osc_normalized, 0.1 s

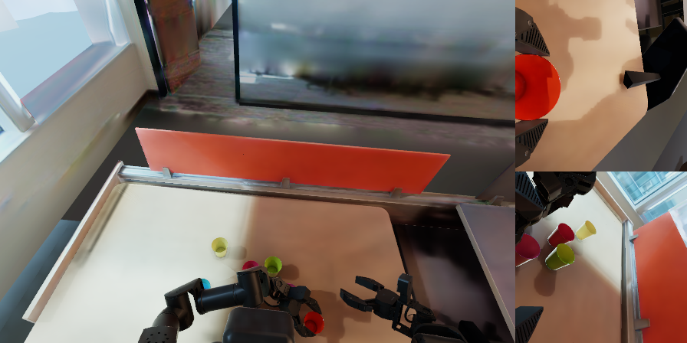R 323 -300 270, 51 74 -44, 60 -67 -43, 108. L 225 -229 92, -27 -74 -62, -94 34 1, 76. Camera -43 2 1241, 66 4 -75, 9 -100 3

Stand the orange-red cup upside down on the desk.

[0.033, 0.082, 0.005, 0.067, 0.028, 0.019, -1.00, 0.053, 0.052, 0.114, -0.044, 0.082, 0.097, -0.15]
